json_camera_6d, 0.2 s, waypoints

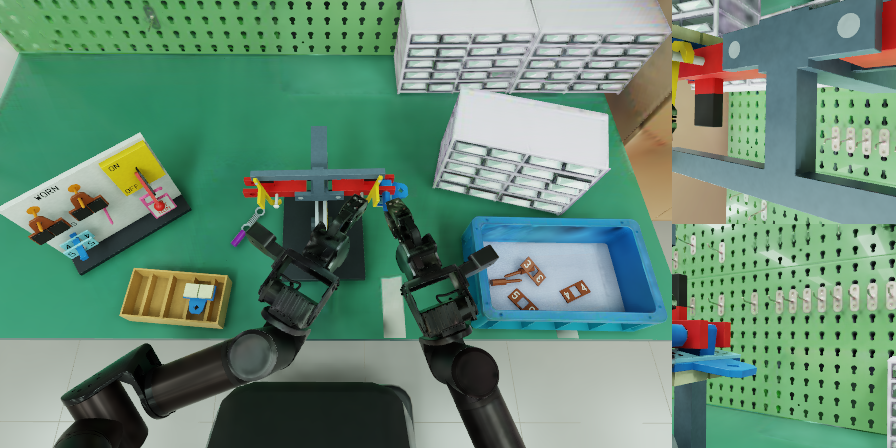R 107 -26 802, -37 -84 40, 0 43 90, 27. L 40 -35 762, 54 -76 36, 0 -42 -91, 0. Camera 990, 0 -43 -90
{"right": {"position": [0.107, -0.026, 0.802], "rotation": [0.930, -0.332, 0.157, 0.001, 0.429, 0.903], "gripper": 0.027}, "left": {"position": [0.040, -0.035, 0.762], "rotation": [-0.842, -0.488, 0.228, 0.000, -0.423, -0.906], "gripper": 0.000}}

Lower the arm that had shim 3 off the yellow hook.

{"right": {"position": [0.107, -0.025, 0.803], "rotation": [0.930, -0.332, 0.159, 0.000, 0.431, 0.903], "gripper": 0.028}, "left": {"position": [0.039, -0.037, 0.763], "rotation": [-0.844, -0.487, 0.226, 0.002, -0.423, -0.906], "gripper": 0.000}}
